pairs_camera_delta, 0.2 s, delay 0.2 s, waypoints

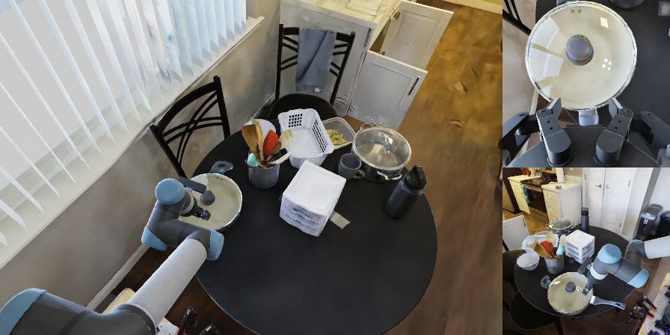R -202 164 1195, 10 34 93, 93 31 -21, 70. Camera 1231, 0 -59 -81

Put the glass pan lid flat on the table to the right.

position x=+20 y=-96 z=+6 rotation rx=-8.9 ry=+1.5 rz=+7.4 grip=+10
